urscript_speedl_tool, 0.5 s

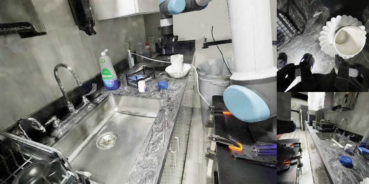R 168 219 951, 0 100 0, 99 0 15, 50. Camera 421, -7 46 88, 99 15 0

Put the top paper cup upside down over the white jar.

speedl(in_tool([0.024, 0.055, 0.001, 0.00, 0.00, 0.00]), a=5)
rq_move(106)
